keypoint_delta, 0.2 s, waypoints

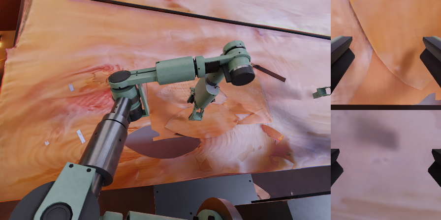R 715 721 445, -2 97 24, 100 -1 9, 75. L 148 735 367, -17 98 -4, 2 -4 -100, 64. Camera 755, 6 89 44, 100 -6 0

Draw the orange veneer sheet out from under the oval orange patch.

R500500500 L491498572517501495512502504
